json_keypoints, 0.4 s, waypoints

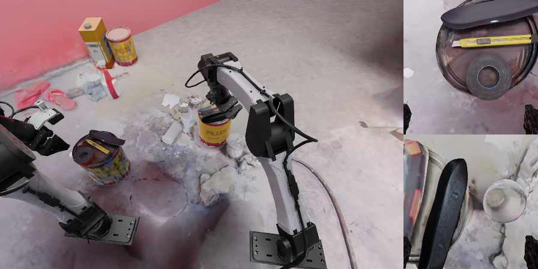R 456 -74 288, 25 -24 -94, -73 -69 -2, 93. L 225 487 313, 36 -19 -91, -47 -88 0, 93. Camera -84 -40 868, 57 7 -82, 12 -99 0
{"right": {"points": [425.1, -45.0, 400.3, 496.6, -35.1, 289.1, 414.7, -112.3, 286.6]}, "left": {"points": [181.9, 510.3, 422.1, 198.9, 437.0, 312.7, 251.9, 537.2, 312.6]}}

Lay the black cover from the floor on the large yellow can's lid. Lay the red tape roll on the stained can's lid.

{"right": {"points": [414.2, -50.0, 426.8, 488.3, -43.5, 316.9, 409.4, -125.2, 317.6]}, "left": {"points": [176.2, 507.3, 428.4, 192.6, 432.4, 319.9, 247.4, 532.4, 319.1]}}
